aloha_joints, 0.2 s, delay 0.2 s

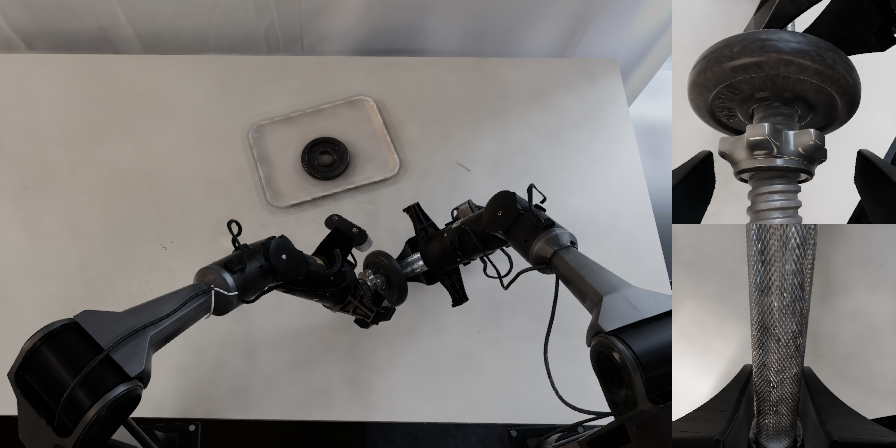R joints 11 100 -57 44 49 47, 280 -82 100, -1 53 -85, -85 -45 -27, 25. L joints -44 95 -52 -55 34 40, 225 -18 120, 4 -61 -79, -64 -62 45, 81. Camera -14 21 930, 41 1 -91, 1 -100 -1
[-0.765, 1.654, -0.911, -0.956, 0.588, 0.696, 0.82, 0.190, 1.745, -0.991, 0.773, 0.851, 0.813, 0.25]

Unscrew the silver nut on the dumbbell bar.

[-1.041, 1.590, -0.895, 0.174, 0.360, -0.123, 0.82, 0.190, 1.745, -0.991, 0.773, 0.851, 0.813, 0.00]
